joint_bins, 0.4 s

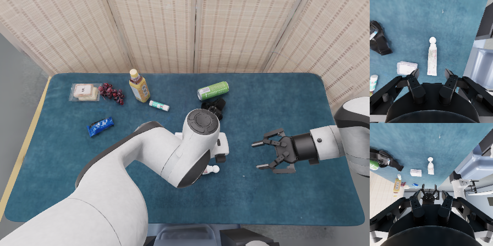R joints 14 -14 -45 -150 41 102 -6, 340 -250 227, 0 86 -52, -100 0 0, 60. L joints -27 1 -13 -140 0 137 4, 353 -45 142, -6 4 -100, -100 -3 6, 72. Camera 206 -14 858, 39 -1 -92, -8 -100 -2

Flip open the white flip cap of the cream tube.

128 128 128 128 129 128 128 179 131 129 126 129 126 127 130 215
